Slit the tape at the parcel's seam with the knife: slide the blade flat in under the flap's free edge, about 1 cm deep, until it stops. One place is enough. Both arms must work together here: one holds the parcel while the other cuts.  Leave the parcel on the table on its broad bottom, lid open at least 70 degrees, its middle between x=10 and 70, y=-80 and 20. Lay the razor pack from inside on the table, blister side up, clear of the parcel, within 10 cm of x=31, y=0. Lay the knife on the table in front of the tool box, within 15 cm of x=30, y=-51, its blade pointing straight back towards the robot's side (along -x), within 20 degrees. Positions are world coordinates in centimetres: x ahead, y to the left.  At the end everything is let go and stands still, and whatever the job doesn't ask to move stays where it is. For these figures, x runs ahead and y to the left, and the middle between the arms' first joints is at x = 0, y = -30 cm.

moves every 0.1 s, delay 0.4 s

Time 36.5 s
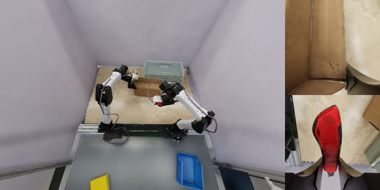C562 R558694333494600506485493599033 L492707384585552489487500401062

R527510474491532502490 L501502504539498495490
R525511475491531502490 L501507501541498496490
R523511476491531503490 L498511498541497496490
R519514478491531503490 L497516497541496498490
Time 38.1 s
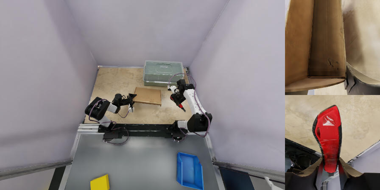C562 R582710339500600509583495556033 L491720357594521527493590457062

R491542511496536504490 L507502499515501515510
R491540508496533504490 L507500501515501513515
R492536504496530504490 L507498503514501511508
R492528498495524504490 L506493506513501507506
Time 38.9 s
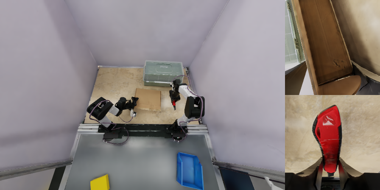C562 R581732355503599510600496506033 L492733353585542531467589470089

R495518479493506503490 L506488507507499500500
R495517479492506503490 L506489506507499500500
R495516478492505503490 L505489506506499500500
R495516477492505504490 L505490506506500500500
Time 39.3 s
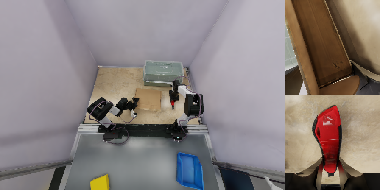C562 R580737358504599512600497498033 L493733353583546532461589476090

R495514476492504504490 L505490505505500500500
R495511476492504504490 L505490505504499499500
R494508477492504504490 L504490505504499499500
R494507476492504504490 L504489505503499498500
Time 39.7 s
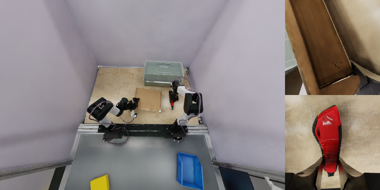C562 R580740358504599512600496496033 L493734353582547533458588479090

R494507475491504504490 L504489505503499498500
R494506477492504503490 L504489505502499498500
R495502483494503503490 L504489505502499497500
R496500489496502502490 L503490505503499497500
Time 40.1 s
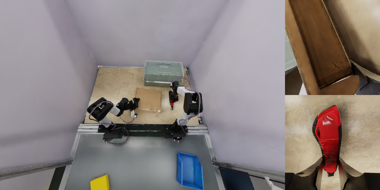C562 R581742358504599512600497496033 L494734353581548533456588481090

R497499494 L503490504503499497500
R498499497 L503490504503500497500
R499499498 L503490504502500497500
R499499497 L503491503502500497500
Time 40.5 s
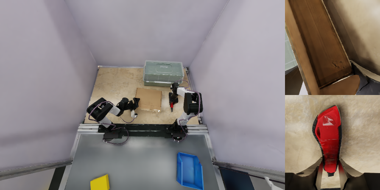C562 R580744354503600507600498493033 L494734353581549533455587481090

R500499498 L503494503502500497500
R500499498 L501497501
R500499498
R500499498 L500503499
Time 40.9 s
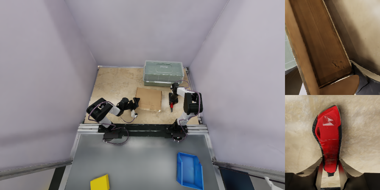C562 R580744353502600506600498492033 L494732353581548534456588481090

R500499498 L499505498
R500499498 L499506497
L499506497
L499504497
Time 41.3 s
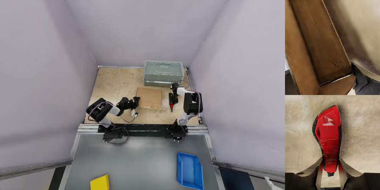C562 R579744353502600506600498492033 L495730355582544536459590484090

L499504497
L499503497
R501500502 L499503497
R501500502 L499503498
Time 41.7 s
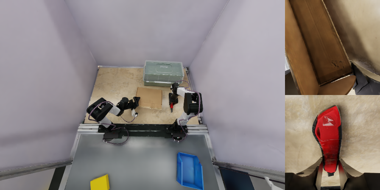C562 R579744352502600505600499492033 L495730355582544536459590484090

R501500502501500500523 L490503494
R500500502501499500523 L481502490
R500500502501499500522 L470501485
R500500503 L464495485500500500500
R500489504 L468485487495497501490
R500478504 L473481486488495502490
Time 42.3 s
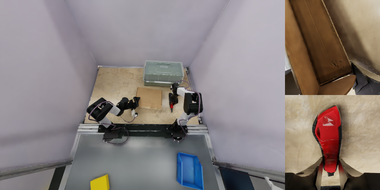C562 R579744352502600504600499492043 L494731354582545535459589483090

R497463501505496499500 L477481485480491503478
R494450501509492498500 L476488487472488504485
R490452498514487496500 L476504492466485505462
R486459494516482494500 L474517495463483506472
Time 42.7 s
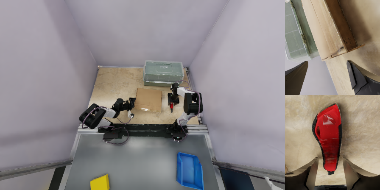C562 R579743351502600503600499492055 L485726351582542539462591483084

R485470490516479492500 L474525497463482506460
R487479484515479491500 L475521499466482505472
R489482483514480490500 L478516501472484505467
R490481486516480490500 L481511501478486504482
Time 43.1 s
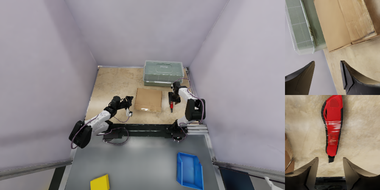C562 R577731350502599513600499499055 L481714350581543540467589469049

R490479489517480490500 L485508500485490504493
R490480489517480490500 L488508499490492503500
R490480489517481489495 L490506499493494503500
R489480489517481489495 L491503501496495503500
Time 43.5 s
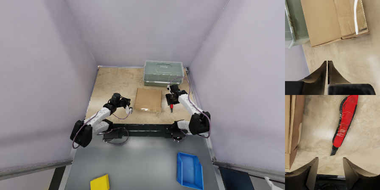C562 R571722344502595530598492520055 L476718351574557536471575441003

R489482490518482489495 L492503501497496503500
R489484491518483489500 L492502502497496503500
R488487492519483489500 L493501502498497503500
R486489493519484490500 L495499502499498502500
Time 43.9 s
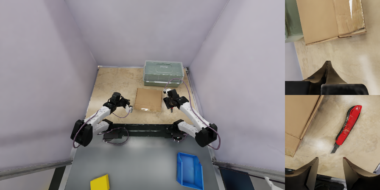C562 R566716338499589546590480540053 L475719350573560534473570434000

R484492495520485490500 L498500501
R482494496521486491500
R480497498522486492500
R476497499523487495500
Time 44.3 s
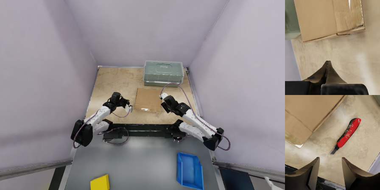C562 R560711333492580560576467556050 L473720350570562535474568431000

R472499501523488497500
R468499501524488499500
R465501501524488500500
R463502500524487500500
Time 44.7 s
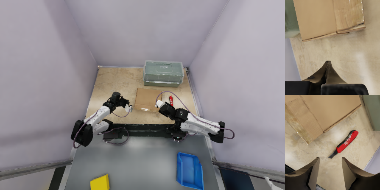C562 R554712327483571568556450566050 L473720351569563535474567431000

R461501499524485500500
R460500497523484501500
R458498496523484502500
R457498494522483503500
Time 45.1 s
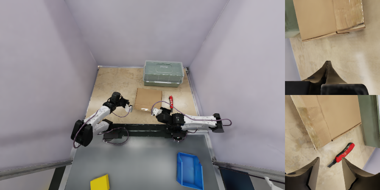C562 R547716324473561575538435566050 L473720351569563535474567431000

R456498493522483503500
R456497492522482504500
R455495496518485506500
R456493500514489508500
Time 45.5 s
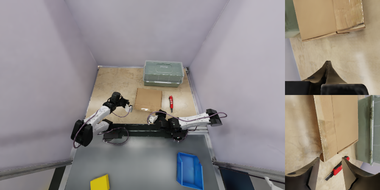C562 R538721322460550577519422560050 L473720351569563535474567431000

R458490502510493511500
R462488502507494512500
R471488501504496512500
R476489502502498511500
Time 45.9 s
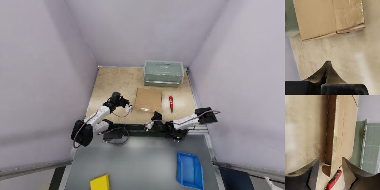C562 R529728320449541575499412547050 L473720351569563535474567431000

R480491503501499511500
R482495505500500509500
R483496505500500508500
R483495504500500508500
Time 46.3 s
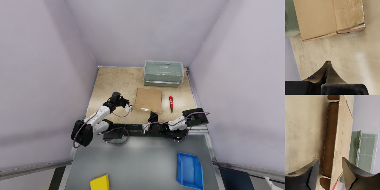C562 R521728320443535574497408540050 L473720351569563535474567431000

R482494503500500508500
R482494503499501508500
R483492502499501509500
R483490501499501509500
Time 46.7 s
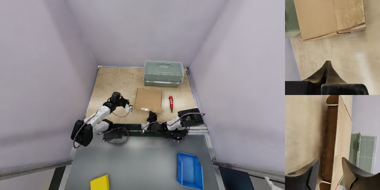C562 R518729321442533574497408539050 L473720351569563535474568431000

R484489500499501509500
R485489500499501509500
R486489500499501508500
R487490500500501508500
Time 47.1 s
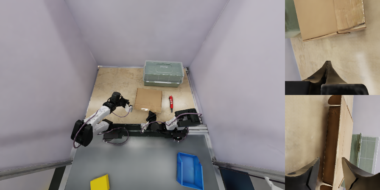C562 R518731322442534574496408539050 L473720351569563535474568431000

R488491500500501508500
R492494500500501506500
R497496501500501503500
R499496501
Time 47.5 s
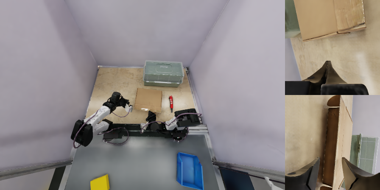C562 R516730322441533574498408539050 L473720351569563535474568431000

R501498501
R502499501
R502499501
R502499501
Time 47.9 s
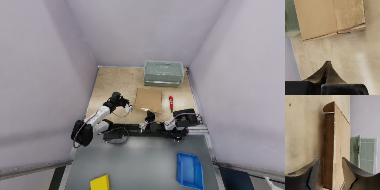C562 R513728322439530574503408540050 L473720351569563535474568431000

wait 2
R502501500
R502502500
R502502500
R501502500
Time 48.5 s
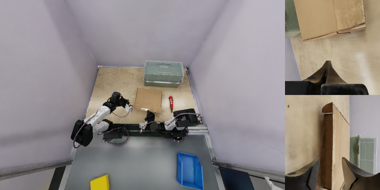C562 R513728322439529574504408540050 L473720351569563535474568431000

hold
hold
hold
R495500506
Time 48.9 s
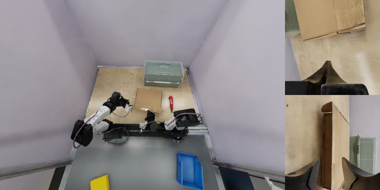C562 R513728322440529574504408539050 L473720351569563535474568431000

R491500512
R482500522
R473500526
R470500523500495501500
R470498519500493502500
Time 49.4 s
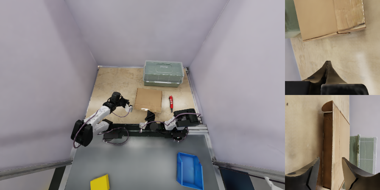C562 R514728323441529575504408539050 L473720351569563535474568431000

R477497508500493502460
R483496502500493502460
R487492498500494502461
R490490499500495502488
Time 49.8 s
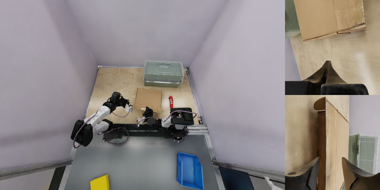C562 R510728333445530578504408539050 L473720351569563535474568431000

R491487499499495502494
R493493498497495500500
R494490498498495500500
R493487498498496500500
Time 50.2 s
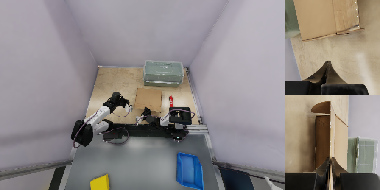C562 R507727335444529577504408538004 L473720351569563535474568431000

R493481499496496500499
R493474500494496501499
R494466503491496501499
R495463505488496501499
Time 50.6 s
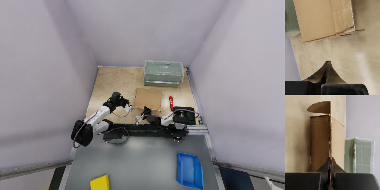C562 R507723335443529577505408538002 L473720351569563535474568431000

R495475502489496500499
R495476504488495500499 L508501501
R496478505486495499499 L516503501
R497480506487495500499 L517503502
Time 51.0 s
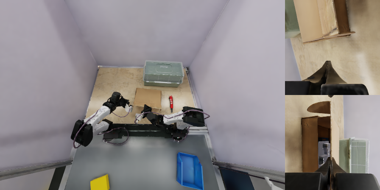C562 R506714337442530576506409541002 L473720351569563535474568431000

R497471511487496502499 L520503504
R498473512487495501499 L521502508501495500500
R497478511488495501499 L519501509502494500500
R498474515488496502499 L520502510502493500500
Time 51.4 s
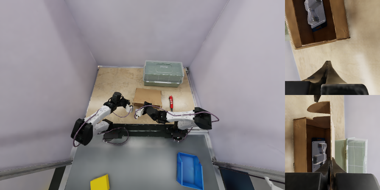C562 R506704341442537573507413549002 L476721350570563532472567431000

R498475516487495502499 L521499513503493499500
R497478514488495502499 L519498513503493499500
R497477519488495502499 L518500513503493499500
R494481521487494502499 L516500514504493498500
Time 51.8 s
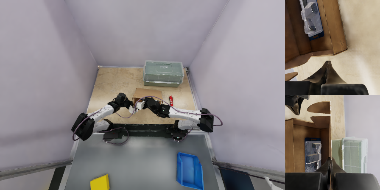C562 R507694347442543569508418557002 L483724348570565529469565431000

R492485518488494502499 L513501512503494499500
R492484521490494503499 L508507509502494499500
R492486521491493503499 L504508507502494499500
R493487525493493502499 L501506506502494499500
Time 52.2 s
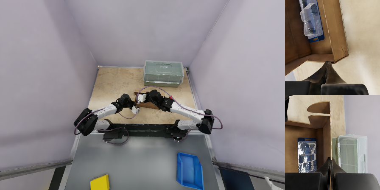C562 R510686355443548566511424564002 L488727349570564530470566431000

R493486528495494502499 L499505505501495500500
R493487530498493502499 L497503504501495501500
R493488532499493502499 L497502503500495501500
R494491536500493501499 L496502503500495501500
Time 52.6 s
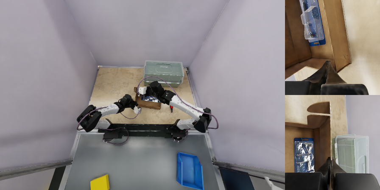C562 R511680363442553562512431571002 L492729350571563532471567432000

R494492536501493501499 L497502503500495501500
R492495525501493501499 L497502503500496501500
R492497521501493501499 L497502501500497501500
R492498519501493501499 L498502501
